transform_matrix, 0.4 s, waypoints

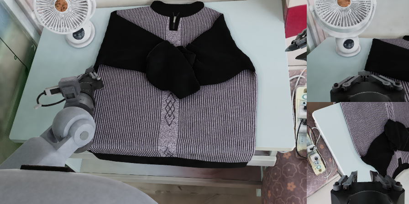R 514 -342 202, 36 42 -83, 30 79 54, 31. L 571 207 71, 88 17 -44, 19 -98 -1, 0. Camera 15 -195 891, 46 21 -86, 11 -98 -18
right matrix: -0.881 0.301 0.365 0.514 0.445 0.789 0.425 -0.342 -0.160 0.536 -0.829 0.202; gripper: 0.031
left matrix: 0.437 0.185 0.880 0.571 0.076 -0.983 0.169 0.207 0.896 -0.007 -0.444 0.071; gripper: 0.000

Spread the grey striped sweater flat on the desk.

right gripper: 0.032
left matrix: 0.412 0.190 0.891 0.572 0.081 -0.982 0.172 0.209 0.907 0.001 -0.420 0.082
